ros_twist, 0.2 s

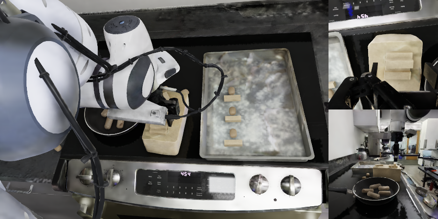R 478 10 129, 1 0 -100, 12 99 0, 74. Camera -4 -208 872, 56 22 -80, 14 -98 -17

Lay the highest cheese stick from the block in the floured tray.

twist: {linear: {x: 0.002, y: -0.001, z: -0.001}, angular: {x: 0.00, y: 0.00, z: 0.00}}
gripper: {position: 0.074}
